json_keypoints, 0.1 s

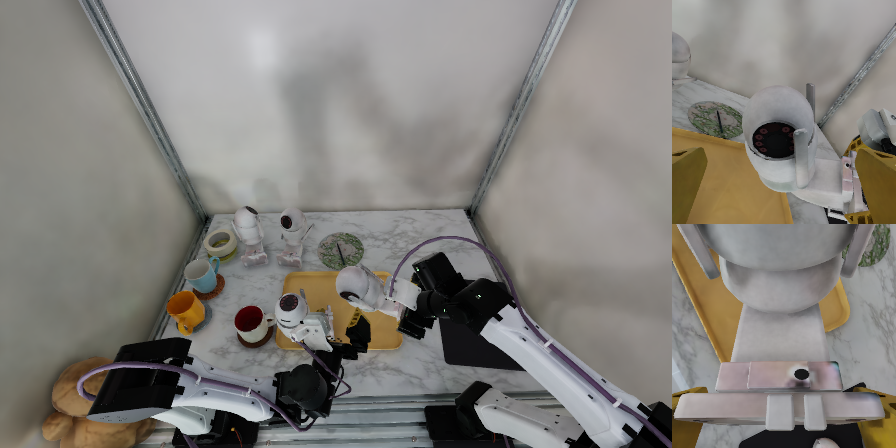R 217 -168 191, 42 28 -86, 87 -38 30, 88. L 174 0 253, 96 -26 4, -25 -84 49, 92. Camera -116 -2 841, 69 1 -72, -1 -100 -2
{"right": {"points": [166.7, -202.4, 294.7, 170.4, -147.8, 175.1, 264.4, -189.0, 207.7]}, "left": {"points": [58.5, 31.7, 248.2, 160.4, -46.4, 280.2, 188.0, 47.2, 225.4]}}

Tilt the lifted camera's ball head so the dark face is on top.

{"right": {"points": [148.2, -203.5, 316.9, 171.5, -150.9, 206.5, 229.9, -173.4, 228.0]}, "left": {"points": [49.3, 29.2, 248.3, 150.5, -47.5, 286.7, 179.5, 45.0, 228.7]}}
